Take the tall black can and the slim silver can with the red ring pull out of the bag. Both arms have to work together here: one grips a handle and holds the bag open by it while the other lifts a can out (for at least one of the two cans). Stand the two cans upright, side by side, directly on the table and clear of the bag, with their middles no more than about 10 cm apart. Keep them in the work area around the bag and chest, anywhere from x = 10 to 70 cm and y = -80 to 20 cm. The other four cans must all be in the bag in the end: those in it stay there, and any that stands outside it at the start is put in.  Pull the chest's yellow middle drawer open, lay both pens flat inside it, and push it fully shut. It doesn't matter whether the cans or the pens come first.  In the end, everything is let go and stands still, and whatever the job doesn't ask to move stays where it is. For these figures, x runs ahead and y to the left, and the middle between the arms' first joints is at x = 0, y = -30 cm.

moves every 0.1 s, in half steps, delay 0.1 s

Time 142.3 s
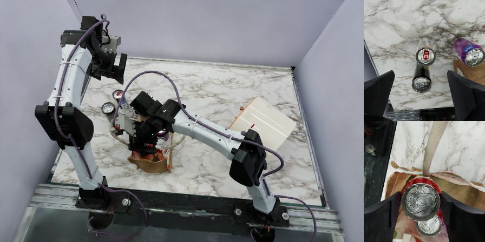C561 R462676319436575481477505597066 L431660387509591541597501477090

R497512488501494510490
R499510488499494510490
R499508486499494508490
R503514486499494506490
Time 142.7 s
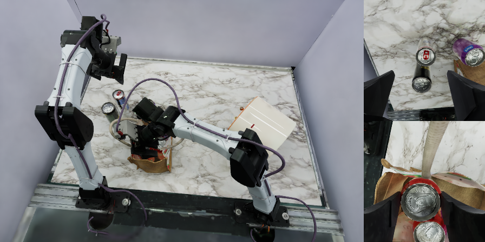C561 R462683318435574482477504597066 L431660387509591541597501477090

R504508483496494504490
R504506483496494504490
R504502483496494504490
R504504483496494504490
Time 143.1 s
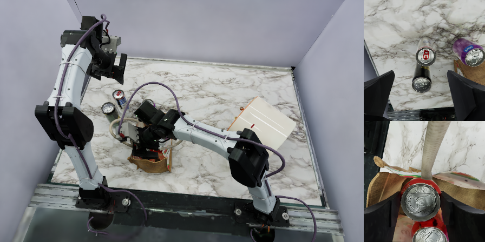C561 R462686318435574482477504597066 L431660387509591541597501477090

R506506483496494504490
R506506483496494504490
R506512481496494502490
R506512481494494501490
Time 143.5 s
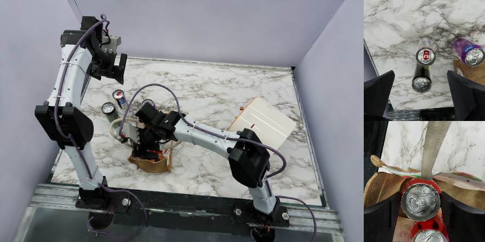C561 R462687318434573483477503597066 L431660387509591541597501477090

R506512481494494499490
R506512481494494499490
R506512483494494499490
R506512483494494499490
R506512483494494499490
R506512483494494499490
R506512483494494499490
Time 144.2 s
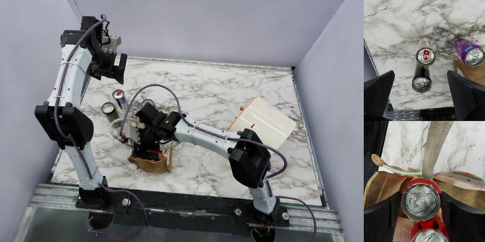C561 R462687318434573483477502597066 L431660387509591541597501477090

R506510483494496499490
R507512485494498497490
R507510489496498496490
R505512489493500495490
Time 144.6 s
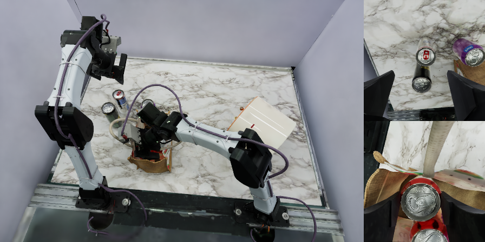C561 R462687318433572482476502597066 L431660387509591541597501477090

R505512489495500494490
R505510489495500494490
R505510491496500496490
R505510491496500496490
R505510491496500496490
R505510491496500496490
R505510491496500496490
R505510491496500496490
R505510491496500496490
R505510491496500496514
R505510491496500496514
R505510491496500496513
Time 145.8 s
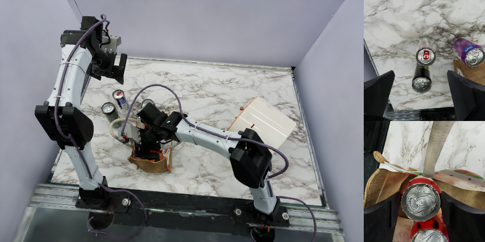C561 R463688317433572480475503597072 L431660387509591541597501477090

R501502506
R497498510
R497498510
R497498510
R501482508504502496500
R507466505501502494500
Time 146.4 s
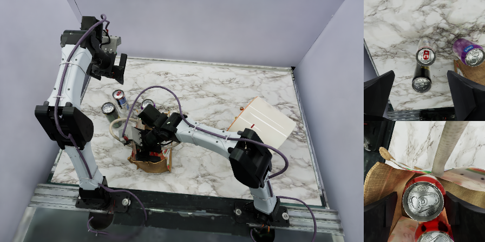C561 R463689316434572478474506596079 L431660387509591541597501477090

R507438507501502494500
R503418510
R503404512506508501500
R507400511506516503500
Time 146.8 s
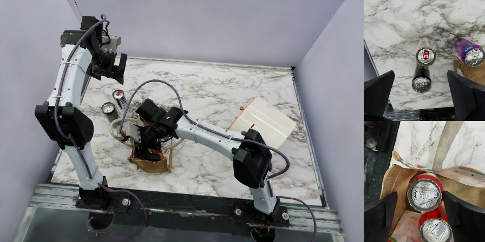C561 R464681316436573477475508597079 L431660387509591541597501477090

R511412511506518503500
R517394510513522507500
R519372510518526514500
R523356508522528518500
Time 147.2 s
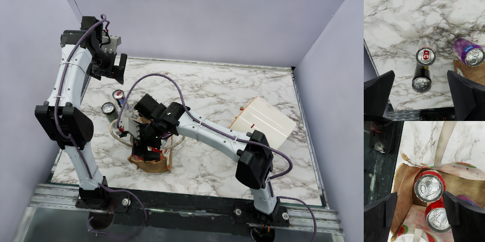C561 R466674315437575480482511598079 L431660387509591541597501477090

R534360499522530518500
R550380493520532516500
R559404486515532511500
R571432483511532507506 L518508496
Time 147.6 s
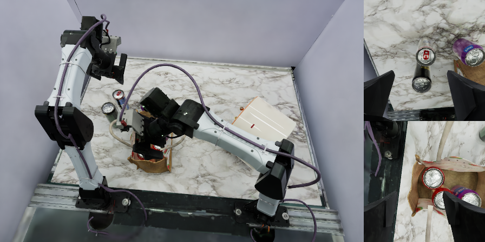C561 R471656311430571491492504600079 L431660387509591541597501477090

R571446483511530507506 L535516492498498500500
R576458478511530505505 L549524491498496500500
R579462482511528507505 L569526485
R581464486513526507505 L577524482500494500500
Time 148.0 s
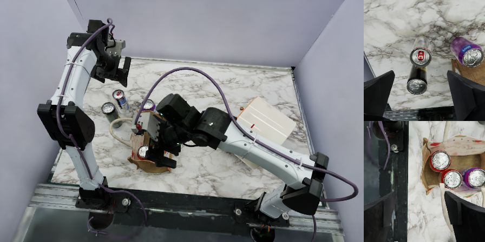C561 R482650304430571499503504600085 L435664385509592538597501476090

R585470489513526507500 L580522480502492500500
R586480497513524505500 L581522482502492500500
R589490501511522505500 L578528478500492500500
R585496507510522503500 L570528479498494500500
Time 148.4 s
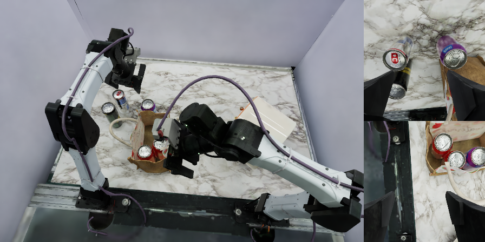C561 R495647298429570506511503599088 L449670381508593535597501475090

R564498514508518503500 L549518487500492500500
R557496524510518503500 L541514490500494500500
R547498527510518503500 L533516491
R547502525508516501500 L531520489498496500500
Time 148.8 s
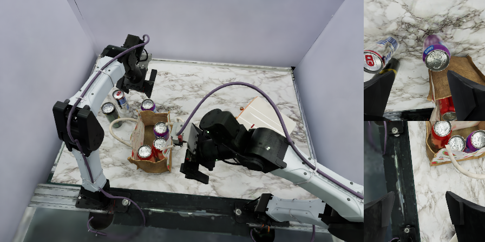C561 R506646296429569510516502599088 L458673379508594534597500475090

R543498524510516501500 L529520487496498502500
R537494524510514503500 L527516489
R530496523510512503500 L523516492
R526498523510512503500 L517520492
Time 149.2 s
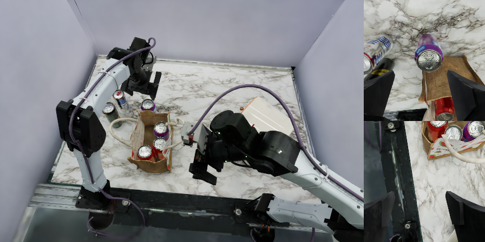C561 R511647296429569513520502598088 L462674377509594533597500474090

R524498524510510503500 L515522492496498502500
R523498524510510503500 L515522492
R523498524510510503500 L518518494
R516496522510508503500 L512518495
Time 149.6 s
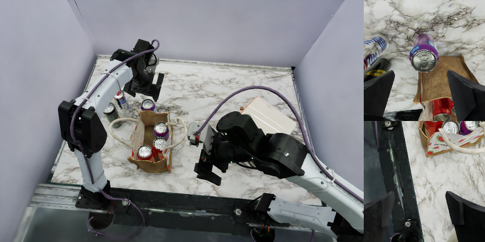C561 R515647296429569515523502597088 L465675376509594533596500474090

R510496521510506501500 L508518497496498502500
R504494522508506501500 L502518498494496503500
R502496522508506501500 L500518498494496503500
R502494524510506503500 L500518498496496502500
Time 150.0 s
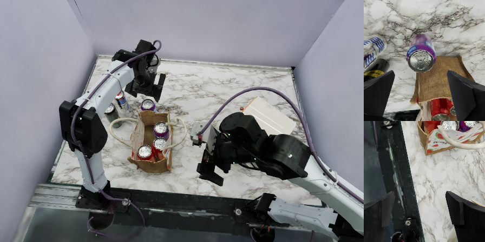C561 R516648296430569516524502597088 L466675376509594533596500473090

R500494524510504503500 L500518498496498502500
R500494524510504503500 L500516498496498502500
R498494520510504503500 L500516500
R497494514508502503500 L500514500
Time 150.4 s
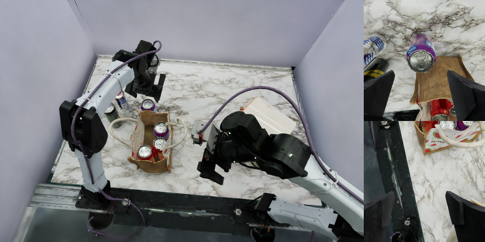C561 R517648297430569518526501597088 L466676375508594532597500474090

R497494508506500503500 L500508500
R496494504
R498496502
hold
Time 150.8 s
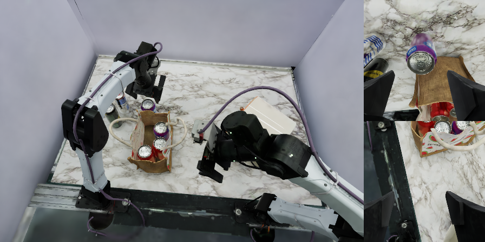C561 R516647299429568520526498597088 L466678375507595531597501475090

hold
hold
L502508502
L501518506504500500500
L501534506
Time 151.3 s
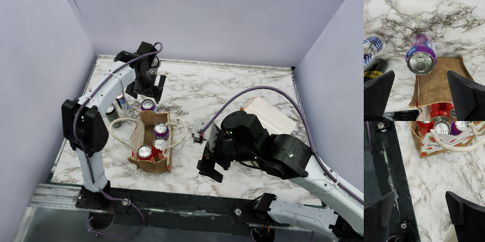C561 R516647299429567521526498597088 L466678376508595531597501475090

L501544506
L503538508506500497500
L503530512508500497500
L505520512508500497500
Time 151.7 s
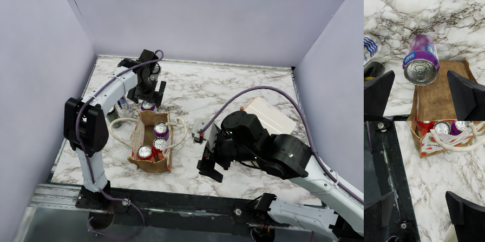C561 R516647299429567521526498597088 L465687375506595529597501475090

L503512510508500497500
L503508506506500497500
L500508502
L500504502
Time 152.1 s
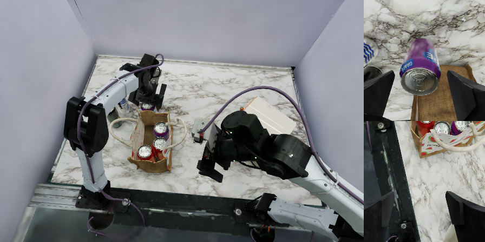C561 R516647299429567521526498597088 L465691375507595530597501475090

L500504500502500498500
L500504500
hold
hold
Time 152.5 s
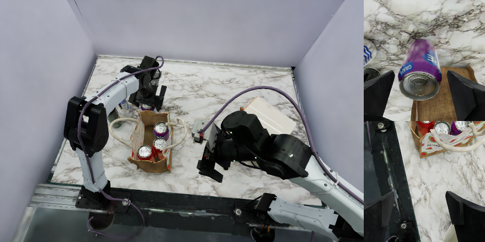C561 R516647299429567521526498597088 L465694375507595530597501475090

L500492500
L500492502
L500492500502500500460
L500492500502500500460
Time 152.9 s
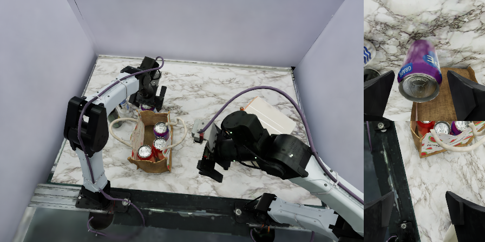C561 R516647299429567521526498597088 L465694375507595531597501475085

L500492500502500500460
L502492498500500498460
L502492498500500498460
L502492498500500498460
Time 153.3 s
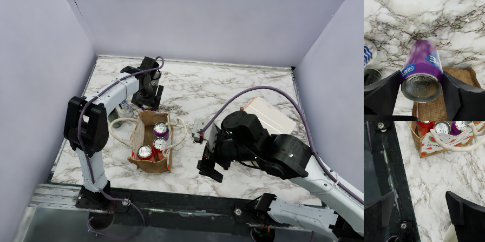C561 R516647299429567521526498597088 L465694375506595531597502475066

L500492498
L500492500
L500492498
L502492498
L502494498
L502494498
L500494500
L500494500
L500494502
L502494502
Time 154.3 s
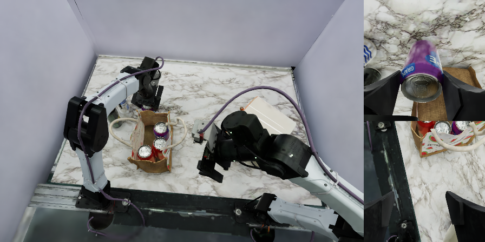C561 R516647299429567520526498597088 L465694375506595530597502475066

L502494504
L502494504
L501494506
L501494506
L501494506
L503494506
L503494506
L503494506
L501494506
L501494506
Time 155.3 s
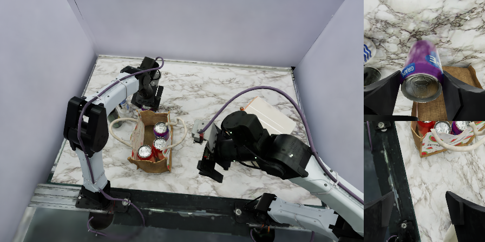C561 R516647299429567520526498597088 L465694374506595530597502475066

L500496504
hold
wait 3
L498482498498502500490
L496464496496502502490
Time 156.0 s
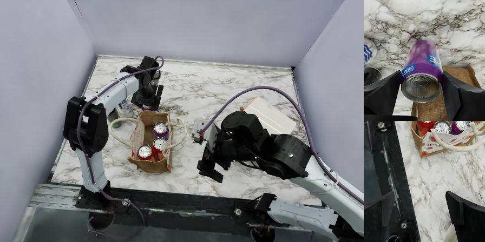C561 R516647299429567520526498597088 L465693375506595530597502475066

L496438498494502503490
L496424498492502503490
L494422499492506505490
L492430497490508505490
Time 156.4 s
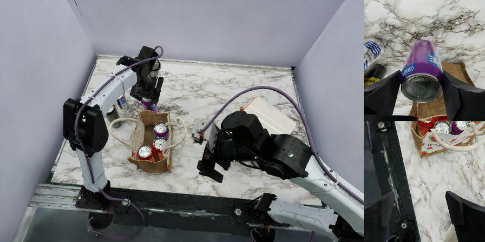C561 R516647299429567520526498597088 L466680378508594534597501475066

L491446491489516507490
L491458489487524507490
L492466485489532507490
L494466482491538507490
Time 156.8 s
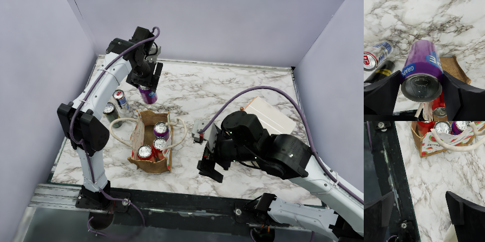C561 R516647299429567520526498597088 L467661379512591540595501469066

L496464476494544505490
L498460476496548504490
L501466472498552504490
L503464468498554502490
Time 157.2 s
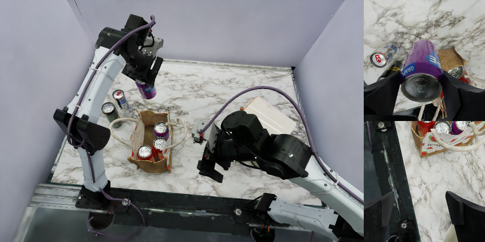C561 R516647299429567520526498597088 L467649375520589541587503452066

L506480455498556502490
L509484445498558502490
L509500429496558502490
L509502415494560503490
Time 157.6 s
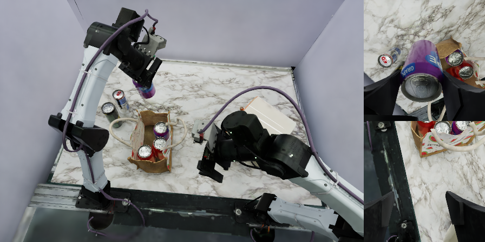C561 R516647299429567520526498597088 L467641369529588538574505432066

L511514406494560503490
L519522406492562503490
L520538416490560503490
L521544434490554503490
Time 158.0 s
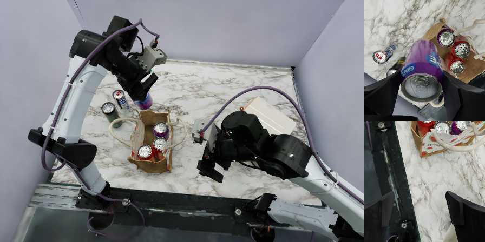C561 R516647299429567520526498597088 L466639354536589529554506416066

L519550448488546503490
L518550460488536503490
L517548470488530501490
L518544476490524501490
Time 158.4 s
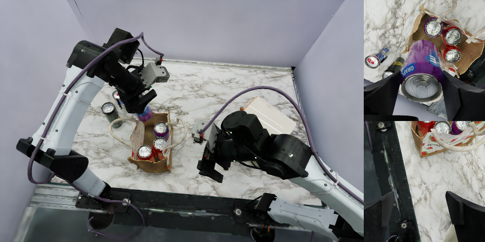C561 R516647299429567520526498597088 L467642344538590520537505407066

L516538482490522501490
L519536486492520499490
L519536488492518499490
L517540486490516499490
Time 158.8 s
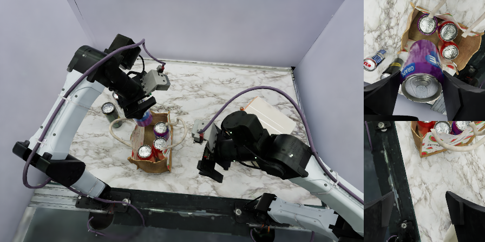C561 R516647299429567520526498597088 L467644341539591516530504405066

L517538488490516499490
L517534492490514499490
L518532498490510499490
L518530500490508499490
